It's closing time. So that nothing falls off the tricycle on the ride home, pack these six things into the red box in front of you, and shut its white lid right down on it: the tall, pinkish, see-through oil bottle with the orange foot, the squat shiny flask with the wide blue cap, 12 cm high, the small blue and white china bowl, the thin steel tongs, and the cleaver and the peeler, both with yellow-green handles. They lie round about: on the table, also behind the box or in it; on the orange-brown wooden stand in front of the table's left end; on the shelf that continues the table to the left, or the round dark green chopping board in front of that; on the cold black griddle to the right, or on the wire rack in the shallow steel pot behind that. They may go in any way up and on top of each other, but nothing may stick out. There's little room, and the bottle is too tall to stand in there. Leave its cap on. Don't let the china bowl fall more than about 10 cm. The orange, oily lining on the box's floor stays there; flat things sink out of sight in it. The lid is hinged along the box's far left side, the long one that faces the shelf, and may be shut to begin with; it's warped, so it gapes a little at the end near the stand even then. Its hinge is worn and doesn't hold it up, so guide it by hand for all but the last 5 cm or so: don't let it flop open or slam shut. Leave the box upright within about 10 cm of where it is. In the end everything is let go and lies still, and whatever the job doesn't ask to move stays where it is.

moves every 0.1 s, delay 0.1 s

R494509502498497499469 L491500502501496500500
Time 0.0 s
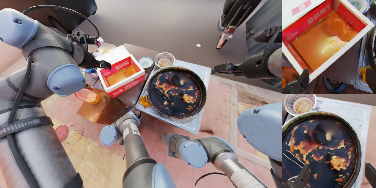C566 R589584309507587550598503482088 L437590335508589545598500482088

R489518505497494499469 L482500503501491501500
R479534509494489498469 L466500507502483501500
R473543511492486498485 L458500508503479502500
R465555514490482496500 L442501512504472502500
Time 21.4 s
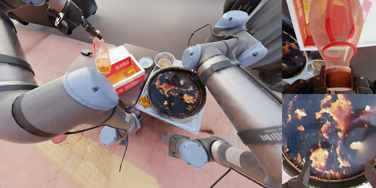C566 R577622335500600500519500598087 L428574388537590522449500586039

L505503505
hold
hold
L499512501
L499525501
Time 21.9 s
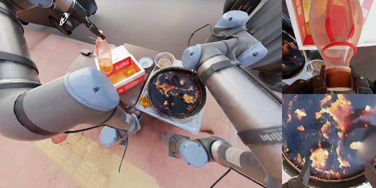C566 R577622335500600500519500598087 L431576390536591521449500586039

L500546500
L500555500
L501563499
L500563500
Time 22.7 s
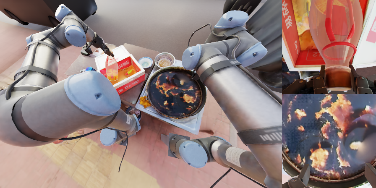C566 R577622335500600500519500598087 L432613391533592520448500586039

L532523523489501519490
L533520523489500518490
L533519524490500516490
L534520523491500515490
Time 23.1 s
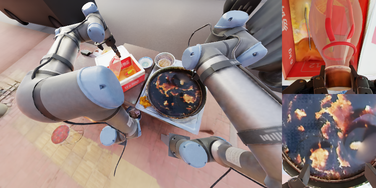C566 R577622335500600500519500598087 L443622399511599507449500586039

L533522523492500513490
L533523523493500512490
L526530520496500508490
L521535518498500504490
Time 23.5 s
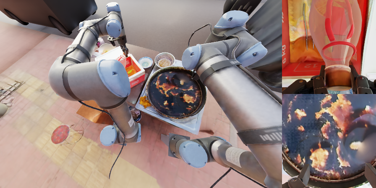C566 R577622335500600500519500598087 L455630407495600497449500586039

L507542510501499502490
L498545504503498503490
L489547497507497505490
L487544496509497506490
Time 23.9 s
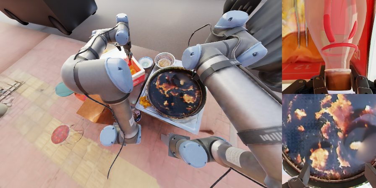C566 R577622335500600500519500598087 L457645411491600499448496585039

L487543495511498507490
L487542496512499507490
L489539496510501506490
L492535497507502505490
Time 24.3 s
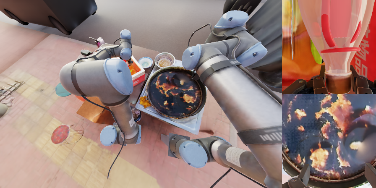C566 R577622335500600500519500598087 L452661409482598512447480582038

L495530498504503503490
L497529498503503502490
L498518499
L499509499
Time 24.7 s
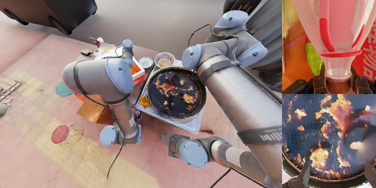C566 R577622335500600500519500598087 L451671409479596519450473582038

L500502499500500500514
L500502499500500500514
L500502499499500500514
L500501499499500500508
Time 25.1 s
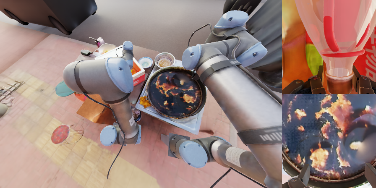C566 R577622335500600500519500598087 L451672409479596520451472583048

hold
hold
hold
L500488500
L500475500
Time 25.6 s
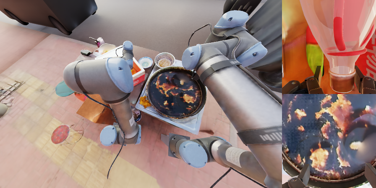C566 R577622335500600500519500598087 L451672409479596519451473583052

L504452501
L509438502502499501500
L517426503
L521423503503499501500
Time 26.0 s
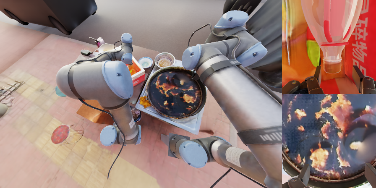C566 R577622335500600500519500598087 L452656409478596519450473582052

L539439505504498501494
L556457506506496501494
L571489507508495502494
L574509508508495502500
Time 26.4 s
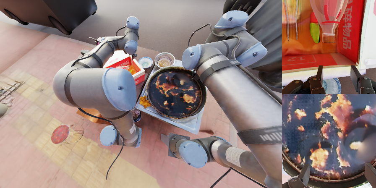C566 R577622335500600500519500598087 L468637411476594523448467579046

L574528507508495502500
L572532508507495502500
L567540507507496502500
L564544507507496502500
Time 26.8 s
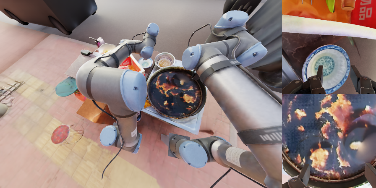C566 R577622335500600500519500598087 L494646413472591531444458572046

L549552505505497501500
L537554504503498500500
L521546502
L515535501501500500500
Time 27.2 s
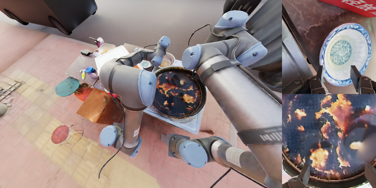C566 R577622335500600500519500598087 L511664415470589535442454567046

L506517500
L503508500
hold
hold
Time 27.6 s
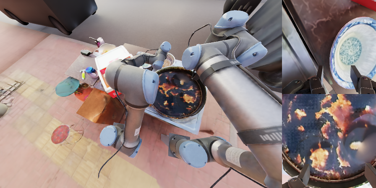C566 R577622335500600500519500598087 L513671415470588536442453567046

hold
L496510502
L492520505
L489528508
L489529510
L491525509
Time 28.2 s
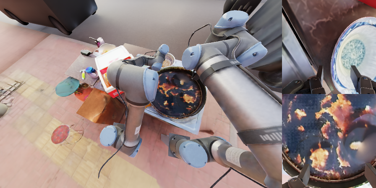C566 R577622335500600500519500598087 L511677417470588536443453567046

L492520508
L496511504
L498505502
hold
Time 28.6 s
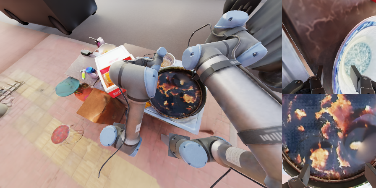C566 R577622335500600500519500598087 L509684419470588536443453567046

hold
L500500501500500500460
L500499501500500500460
L500499501500500500460
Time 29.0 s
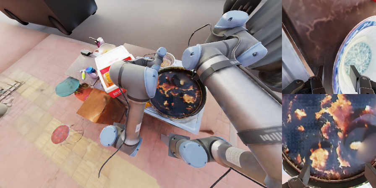C566 R577622335500600500519500598087 L509684420470588536443453567036

L499499500500500500473
L500499500500500500488
L500500500500500500488
L500500499500500500488
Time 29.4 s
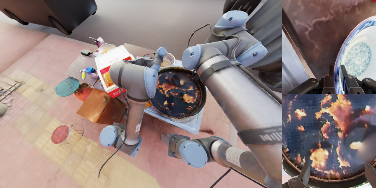C566 R577622335500600500519500598087 L509684420470588536443453567012

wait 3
L500488500
L500476500
L496455499500502501490
L493442497501504501491
L487429494502508502493
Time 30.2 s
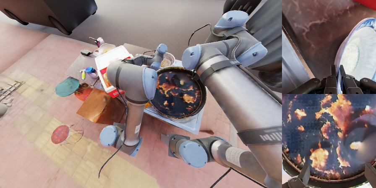C566 R577622335500600500519500598087 L508674419469588535444453568006

L483425492502511502495
L474426488502519504495
L468430484503525505495
L461442480504532507495
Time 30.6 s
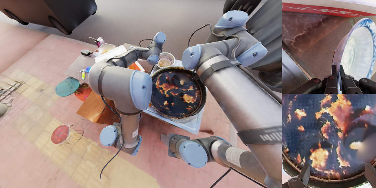C566 R577622335500600500519500598087 L501649415473587542458450576005

L460449479504535507495
L458460478504538508495
L459464479505538508495
L459471478505538508495
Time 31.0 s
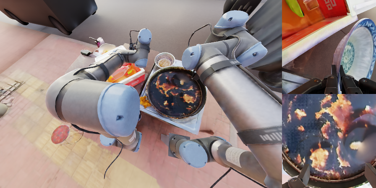C566 R577622335500600500519500598087 L486632407488583554500445584005

L460473479505537508495
L459476478504537508495
L458477477504537509495
L456482475504537509495
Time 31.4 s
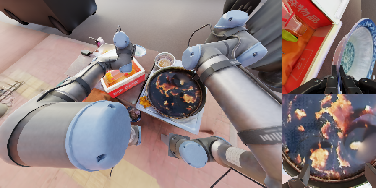C566 R577622335500600500519500598087 L472623399507580560543444570005

L454485474505538508495
L451494473505537508495
L448500471504536508495
L452510472503530507495
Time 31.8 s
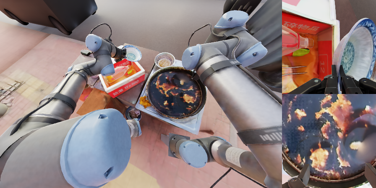C566 R577622335500600500519500598087 L455619389527579555576447538005

L456513475503525505495
L468513482503517504495
L476509488502512503495
L489504495501506502495
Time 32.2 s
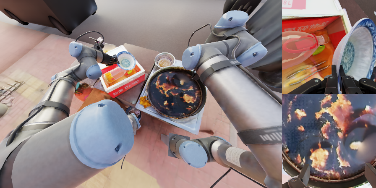C566 R577622335500600500519500598087 L440624380537579548586451513005

L495501498
L499499501
L499499501
L499499501
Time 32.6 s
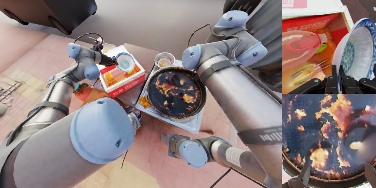C566 R577622335500600500519500598087 L438625379538580547587452509005

L499499501
L499499501
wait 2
L499510501
L500522501
L500542500
L501552499
L501559499
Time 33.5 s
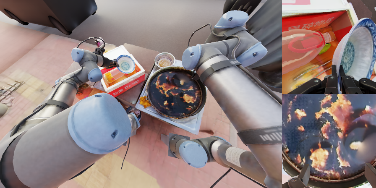C566 R577622335500600500519500598087 L438634379538579547588453509005

L501558499
L501550499
L501541499
L501529499
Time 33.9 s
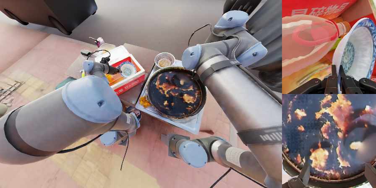C566 R577622335500600500519500598087 L438653379538579547588453509005

L501524499
L501514499
L501507499
L501501499500500500523
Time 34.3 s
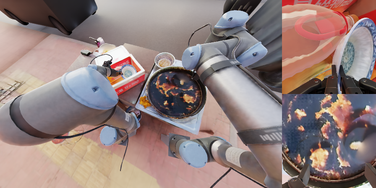C566 R577622335500600500519500598087 L438661379538579547588453509005

L501501499500500500523
L501501499500500500523
L501501499499500499510
hold
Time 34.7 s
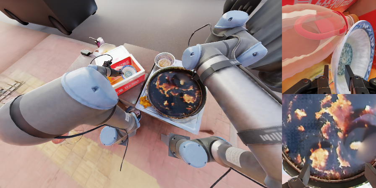C566 R577622335500600500519500598087 L438661379538579547588453509028

hold
hold
hold
L495490494
L490480488
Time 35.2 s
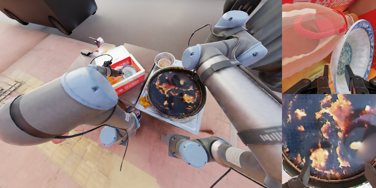C566 R577622335500600500519500598087 L438661379539579547587452509028

L473466490499500502500
L460462497498500503500
L444458508496500504500
L438459514495500504500
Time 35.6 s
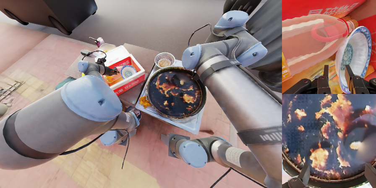C566 R577622335500600500519500598087 L428650376537581545588454510028

L432462518494499505500
L431468518494499505500
L428478519493499505524
L425485520492500506524
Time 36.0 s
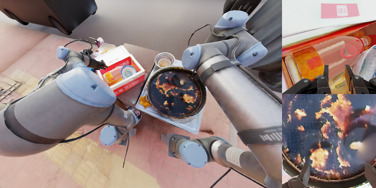C566 R577622335500600500519500598087 L403636383531586539591460514029

L424496520491500507522
L424502520491500507509
L424511520491499507500
L424515519491499507500
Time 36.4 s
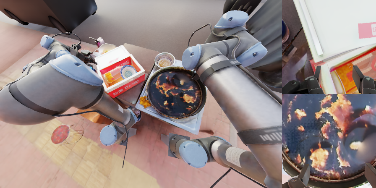C566 R577622335500600500519500598087 L375635390524592530594470519052

L425519519491499507500
L426520519491500507500
L426522519491500507500
L427523519490500507500
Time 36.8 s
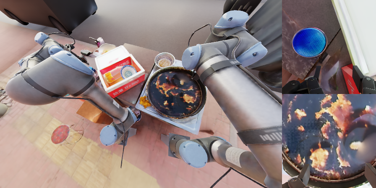C566 R577622335500600500519500598087 L348641397515597519596481522052

L427526519491499507500
L429529519491499507500
L432536517492499506500
L434541517492500505500
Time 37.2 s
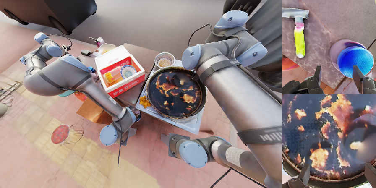C566 R577622335500600500519500598087 L321651404506600508597493525052

L445547513494500504500
L455549511496500503500
L471541507
L477530506498500501500
